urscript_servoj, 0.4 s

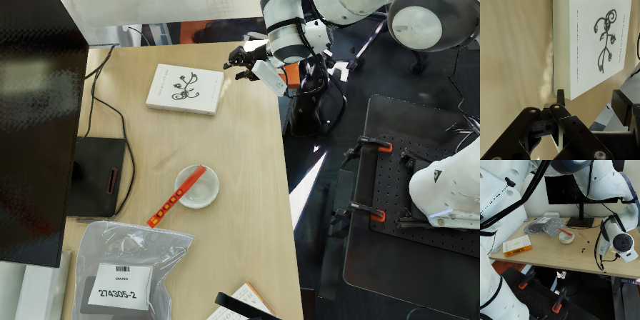R joints -21 43 -5 -108 125 150 -57, 645 -263 85, 76 7 -65, 64 5 76, 55. Camera 451 376 950, 10 -37 -93, -97 -25 0
servoj([-0.3629, 0.7490, -0.0886, -1.8796, 2.1754, 2.6114, -0.9933])
rq_move(95)

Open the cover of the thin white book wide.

servoj([-0.3632, 0.7540, -0.0896, -1.8742, 2.1751, 2.6119, -1.0035])
rq_move(94)
